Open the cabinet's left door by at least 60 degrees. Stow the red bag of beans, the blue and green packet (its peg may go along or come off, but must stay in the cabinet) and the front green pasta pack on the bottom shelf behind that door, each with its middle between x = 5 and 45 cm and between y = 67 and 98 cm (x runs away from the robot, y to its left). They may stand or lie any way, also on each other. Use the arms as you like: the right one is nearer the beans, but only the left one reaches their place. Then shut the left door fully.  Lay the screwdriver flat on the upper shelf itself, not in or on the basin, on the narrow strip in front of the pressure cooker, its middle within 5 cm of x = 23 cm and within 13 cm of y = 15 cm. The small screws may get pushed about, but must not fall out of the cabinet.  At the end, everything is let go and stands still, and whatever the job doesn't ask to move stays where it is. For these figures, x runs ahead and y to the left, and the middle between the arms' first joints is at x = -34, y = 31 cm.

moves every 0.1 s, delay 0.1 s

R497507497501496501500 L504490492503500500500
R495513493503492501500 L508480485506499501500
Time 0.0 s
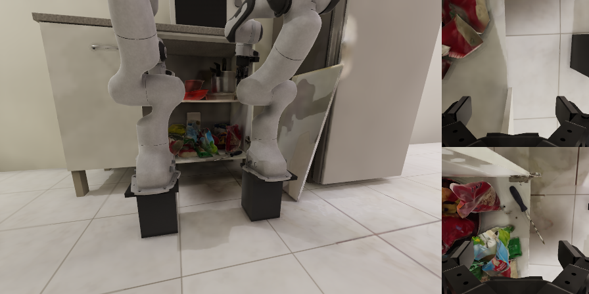C514 R527483529495599514522515404085e558425402 L417513502499600497519498402085e441419388

R490525488506485502500 L516463471511499502500
R486535481508479504500 L524451457515499502500
R484542476509475505500 L528442447518498503500
R483544472510474506500 L528439442520498503500
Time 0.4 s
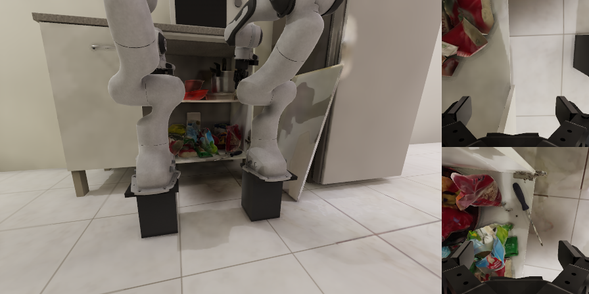C514 R525490527492598517537519409085e561428400 L420500496497600507519508402085e444428375

R483547472510474506500 L515438445521498503474
R483549474510474506500 L502439451520498502474
R486556482508477505460 L482442463517498502478
R489561489505481503460 L466444472514499501488
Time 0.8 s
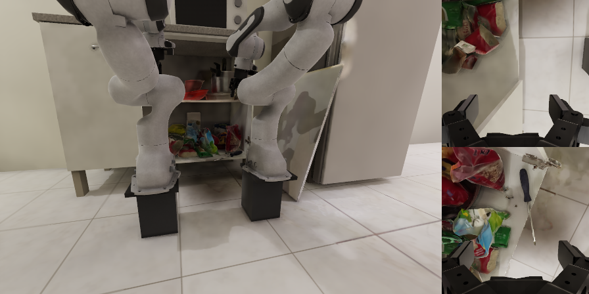C514 R520504521484596521557527422081e569433396 L423479483493596527520528406062e447449354

R494565499501487500461 L452445480510500502500
R497566507498491497470 L446445484508500502500
R500567514495494494480 L444445486506500502500
R502567518493496493489 L444445487505501502500
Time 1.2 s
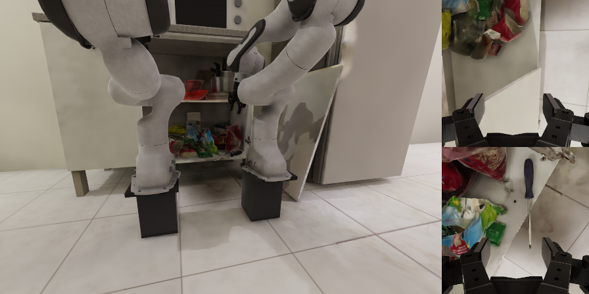C514 R519521521481596521564528428044e569428403 L409462478491591541521542412060e448456350

R503569521492497492500 L443445489506501502500
R504570522491498491500 L442445491506501502500
R504570523491498491500 L440448496510501503500
R503569525490498491500 L439451500515501504500
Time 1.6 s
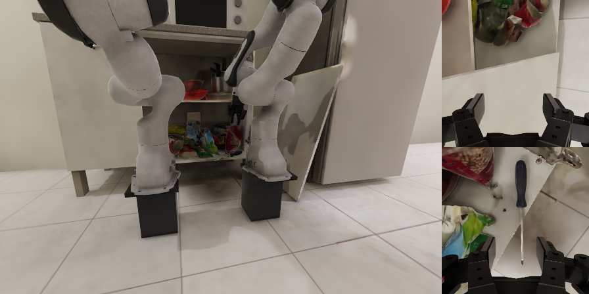C514 R520539526487598514566519427043e560416426 L393446475489585551520552417060e446454351

R503569527490498491500 L444461506519501505500
R503570528491498491500 L450470508521501506500
R503566527491498492500 L461480509519501506500
R502562525492498493500 L470486508518502506500
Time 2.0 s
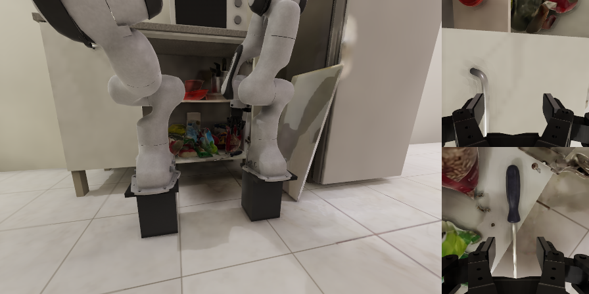C514 R521557532495600506567508427043e548411453 L376434476484572567518569430060e444454351

R502551521494498494500 L481492507514502505500
R501540517496499495500 L488496506511502504500
R500526512497499497500 L495500504507503503500
R499514507 L500502503504503502500
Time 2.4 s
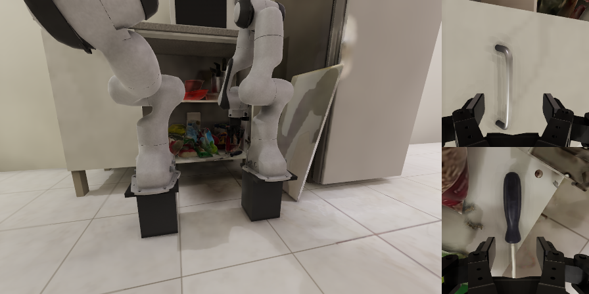C514 R522569536500600500568500427043e539414471 L370430477482563575516578439060e442456350

R498506505 L502503503502503502500
R498502502 L502503503502502502500
R498501501 L502504503
R498501499 L502504503
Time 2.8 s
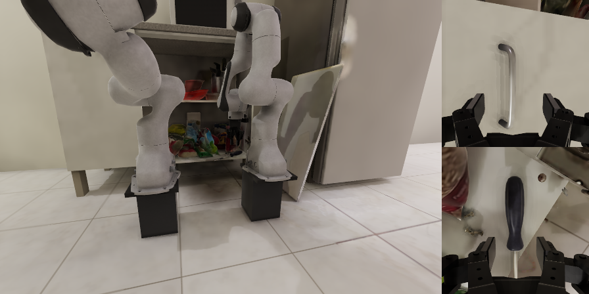C514 R522571537501600500568499427043e537416475 L370430478482562576515579440060e442457349

R498501499 L502504502
R499501499 L501503501
hold
hold
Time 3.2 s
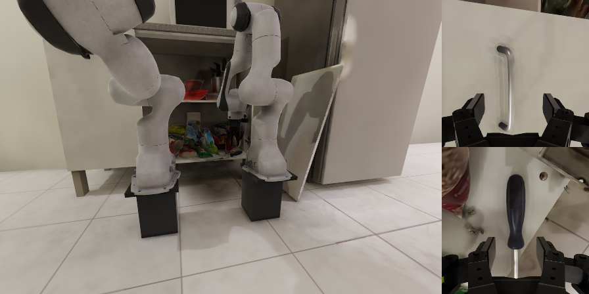C514 R521571537500600499569499427043e536416475 L370431478482561577513579441060e441458349

hold
hold
hold
hold
R500508501 L498504506499500500474
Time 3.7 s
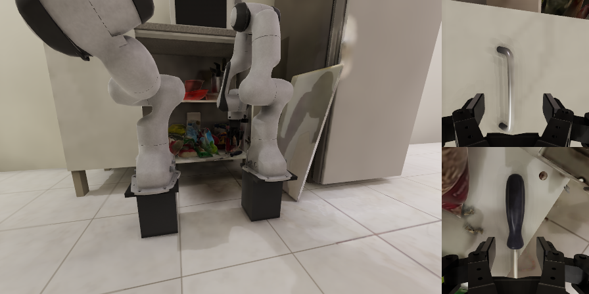C514 R521571537500600499569499427043e536416475 L370431478483561578513580441060e441459348

R500516501 L497508513499500500474
R500527500 L496514521499500500478
R499535499 L495519528499500499488
R500538500 L493521530
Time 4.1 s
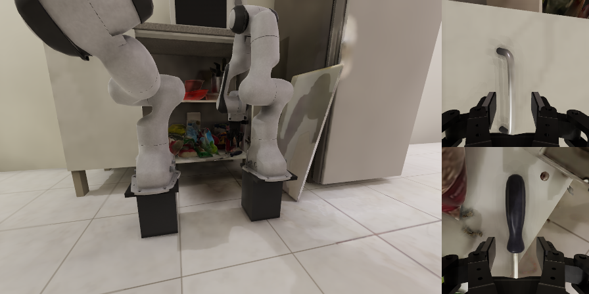C514 R521575537500600500568500427043e534418480 L370434482483560578512580441034e440458349

R500539501 L493521531
R501533503 L493517525
R500527504 L493514520
R499517504 L494508513
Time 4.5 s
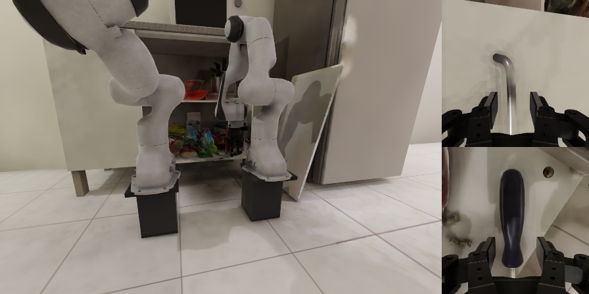C514 R522585536501600500569499427043e530424489 L370439489484560578511580441034e438455350

R498509504 L494504507
R497503503500501501460 L495501504499498499466
R497499503501501501460 L496500502499498499466
R498498502501500501461 L496500502499498499470
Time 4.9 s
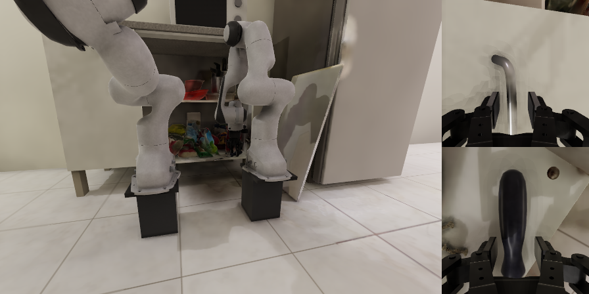C514 R522588537501600500569499427030e529426492 L369440490483560578511580441021e437453351

R499498501500500501470 L496500502499498499479
R500499499500500501478 L497502501499498499489
R500499499500500500478 L497502501498499500490
R500499499500500500478 L497502501498499500490
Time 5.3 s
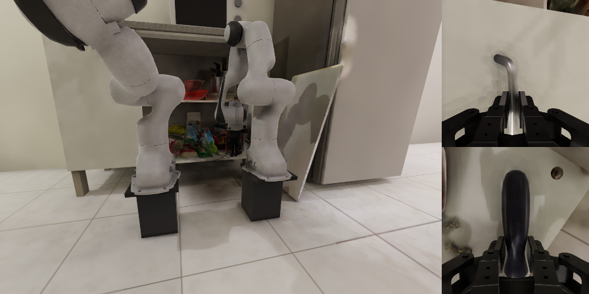C514 R521588537500600500568500427022e530426492 L369440491483560578513580441011e437453351

L497502501
L497502501
L497502501
L497502501
L497502501
L497502501
L497502501
L497502501
L497502501
L497502501
L497502501
L497502501
L497502501
L497502501
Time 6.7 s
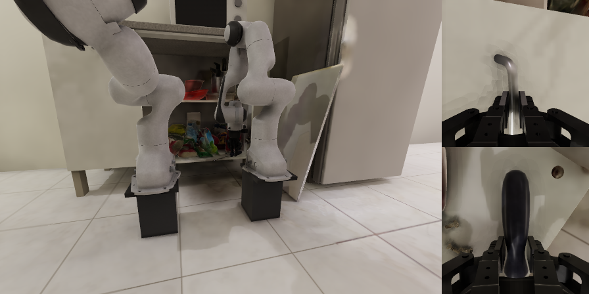C514 R521588537500600500569500427022e530426492 L369440491483560578513580441010e437453351

L497502501
L497502501
L497502501
L497502501
L497502501
L497502501
L497502501
L497502501
R499491498 L497501491498503500490
R499484495 L498501480498507500490
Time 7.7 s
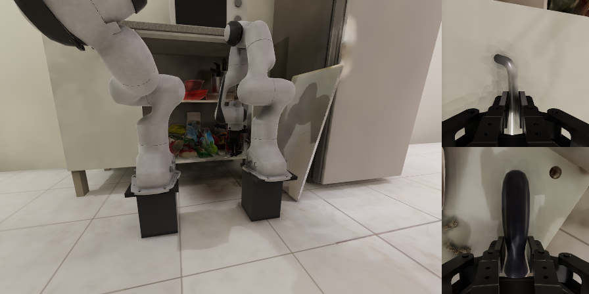C514 R521587537500600500568500427022e530425491 L369440491483560578513580441010e437454350

R496472493 L499500466498513500490
R492463492 L499500453499518500490
R490449494499502500490 L497499443500521500490
R491439496500503501490 L495499439501522501490
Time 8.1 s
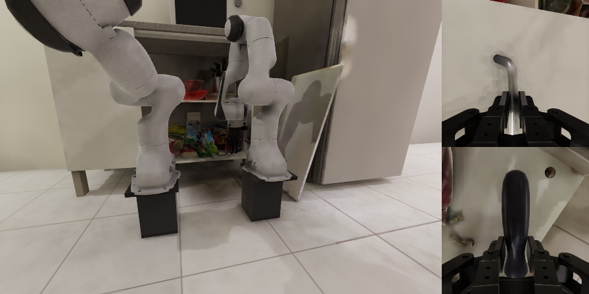C514 R520580536501600500569500427022e532420483 L370440483493562578508578438010e434458348

R491434496501511502490 L492499438501523501490
R491432495502518503490 L490499440501522501490e490524492
R491435493503523503490 L487500442501522501490e490514496
R491438493504525502490 L485500444501522501490
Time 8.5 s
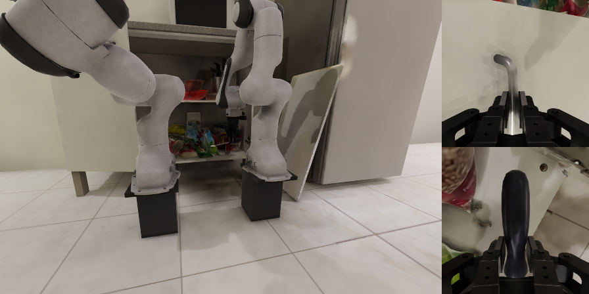C514 R517562537499600502558502419022e541413465 L368439468509561579496579439010e429467345

R491438495506526503490 L482500446500522501490
R492436497507527503490 L480500447500522501490e480497503
R492429502511523504490 L478501449500522500490e475493505
R493423506515519504490 L476501450500522500490
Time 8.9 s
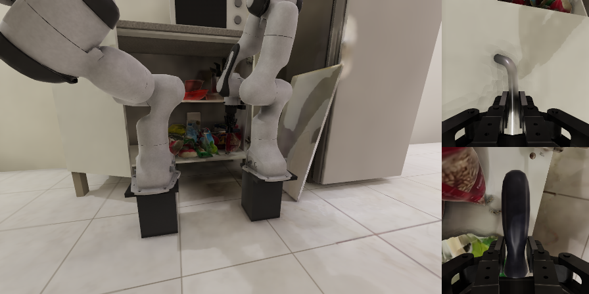C514 R512544536496600508536509407022e552411447 L364438454524560576485580442010e424468345

R494419510520512505490 L474501452500522500490
R494417512523508505490 L472501453499522500490
R495418513525504505490 L470501455499523500490e460481517
R496419514526503505490 L468501456499523501490e457479520
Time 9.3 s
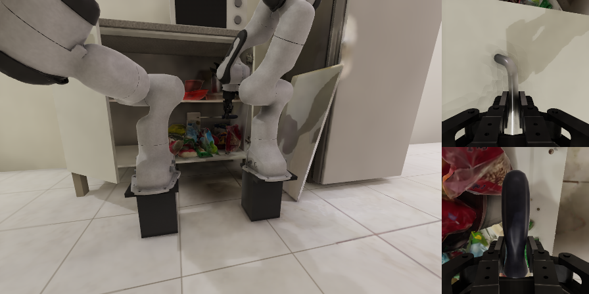C514 R507521541490595528526530408022e560414428 L357438441539559571475581447010e415468347

R496424523527502505490 L466502457499523501490
R496429532528502505490 L464502459499523501490
R497443546527502505490 L462502460499523501490
R498455557526502505490 L460502461499523501490
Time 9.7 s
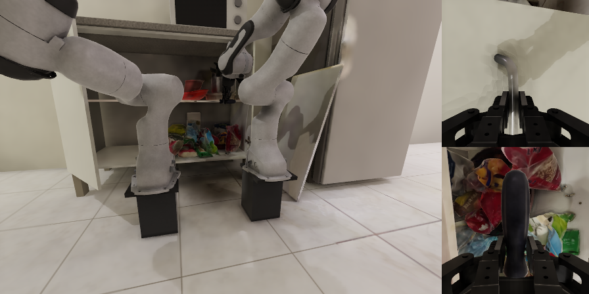C514 R504498548482583552523555420022e564419416 L348437430552558562466581453010e401464354

R501471561520503503490 L459502464499522501490
R502483563514502501490 L459503467499521502490
R502495563508502500490 L465503473500518502490
R501500564504501499490 L471503478500515502490
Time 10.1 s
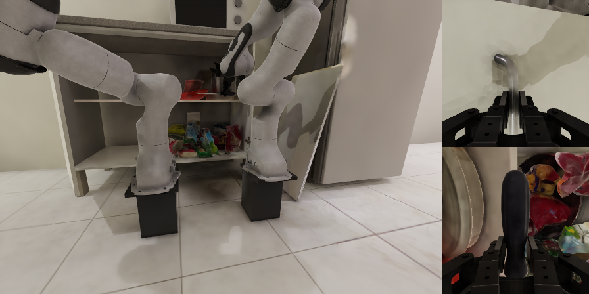C514 R505490561480572567519570431022e559416420 L338437422563558551458581459010e388460364

R501506557 L479504484500510502490
R503509550 L486504489501506502490
R503512538 L491504492501504502490
R503515529501499497490 L493504494501503502490
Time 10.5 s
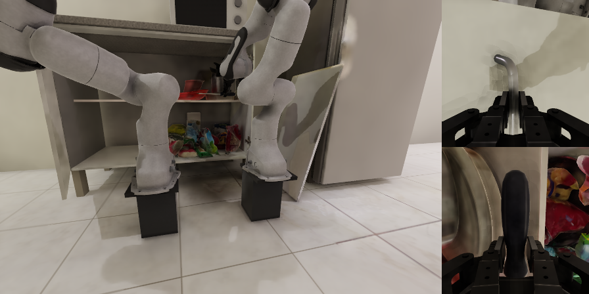C514 R505492572480571567517570431022e554412431 L334437420567559546456581461010e381457371

R502511521502499497490 L494504494501502502490
R502506516502499498490 L495504494501502501490
R502501514502500498514 L496504495502502501518
R502498512502500498514 L497504496501502501518
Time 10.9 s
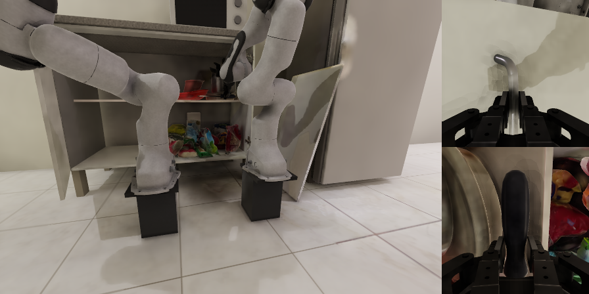C514 R506495574480571567518570431022e553411436 L334437419566559546455580461011e381457372

R502496511502500498514 L498504496501502501517
R502496509502500498507 L501501497501502500509
R502498508 L503498497
R502499507 L503497497
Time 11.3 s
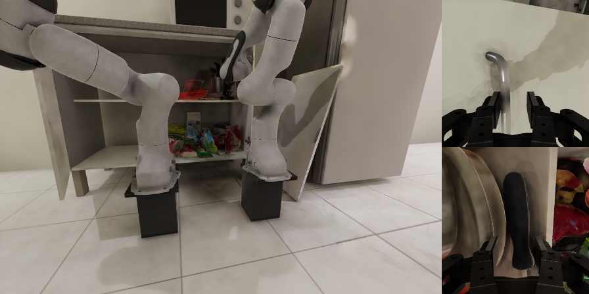C514 R506494575480571568517570431036e553411436 L332439419566560545454580462028e380457373

R502499507 L503497498
R502499507 L503497499
R502499507 L503497500
R502499507 L502497500
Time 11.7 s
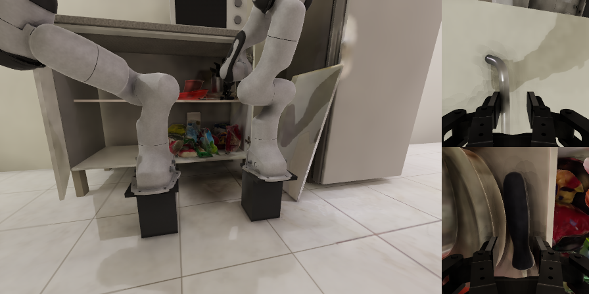C514 R506494575480571568518571431036e552411436 L333439418566560545454580462028e380456373

R502500507 L502498500
R501501506 L502498500
R500502505
R498503504
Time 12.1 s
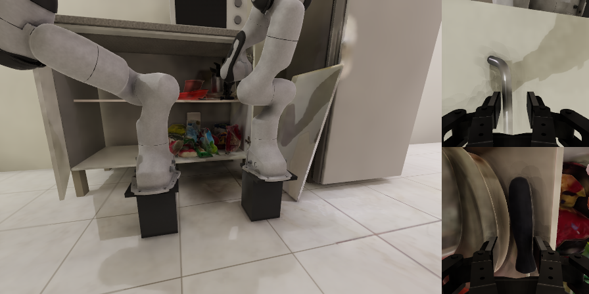C514 R507493576482570569519571432036e552411436 L333438418567559545453580463028e380456373

R498503503
R498502502
R499502501
R499502501
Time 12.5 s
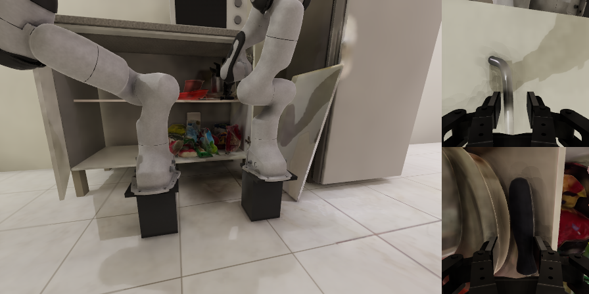C514 R506493576482570569519571432036e551411437 L333438418567559545453580463028e380456373

R499502501
R499502501
hold
hold
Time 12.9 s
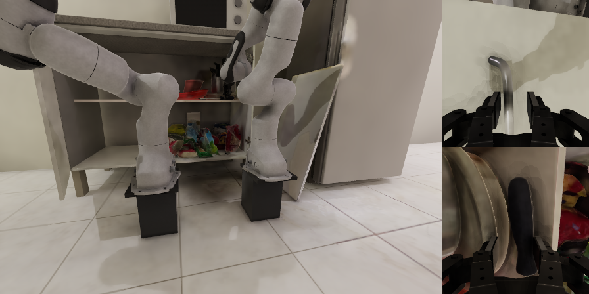C514 R506493577481570568519571432036e551411437 L333438418567559545453580463028e380456373

hold
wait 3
R498496489 L495497497499500504500
R496493480 L490493493498499508500
R495490466499500500540 L486484488493499516500
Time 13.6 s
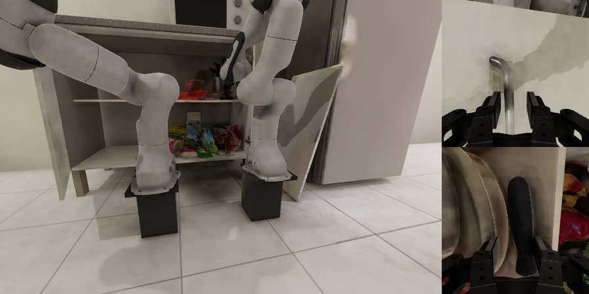C514 R505494577481571568519571432036e551411436 L333437418566560545453580463028e380455374

R496487453498500499540 L484477485489499522500
R503486434496502498540 L487468484485500526500
R508487419493504498537 L492460484482500528500
R514484409489505498528 L497455484480500529500
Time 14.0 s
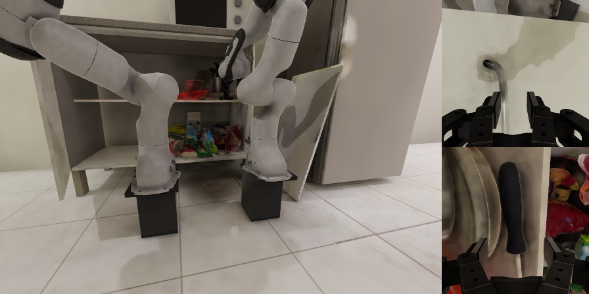C514 R503492567483573566520568429066e554414426 L329433413552576538439565455028e382446380

R518482404486505498519 L501453484479499528500
R522477407483503498510 L512450490478495526500
R524474412480501498500 L521449495478491523500
R521476423481499498500 L530450502479487522500
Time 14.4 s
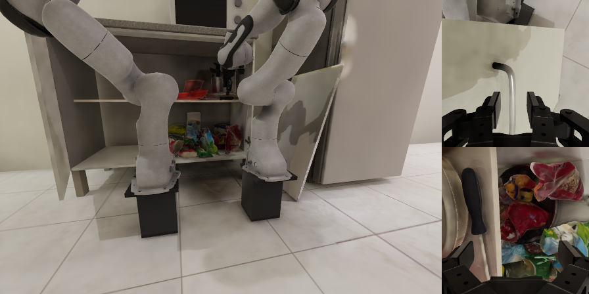C514 R509486544492584554518554418085e564424407 L332418411530593524428538442028e391433388

R517478434482497499500 L534454506479484522500
R511484450485496500500 L541468523484479520500e549486477
R507489461487495501500 L547482537488476518500e548497465
R502495472491495502500 L551499550495475515500
